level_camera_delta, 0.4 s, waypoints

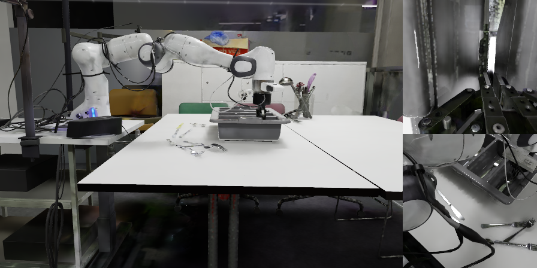R 249 223 1252, -2 100 1, 5 0 100, 10. Camera 266, 0 18 98, 100 0 0

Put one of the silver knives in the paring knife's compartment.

R508492500499499497490
